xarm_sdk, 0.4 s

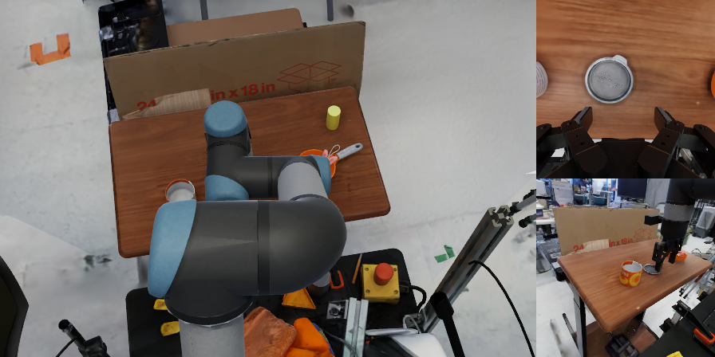R 559 46 41, -5 -9 -99, 13 -99 8, 78. Camera -124 81 1364, 48 -6 -88, -13 -99 0
arm.set_servo_cartesian([558.8, 46.3, 40.9, 175.4, 3.6, 7.2])
arm.set_gripper_position(778)

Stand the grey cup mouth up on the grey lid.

arm.set_servo_cartesian([458.5, -10.7, 47.1, 167.8, 22.2, 31.8])
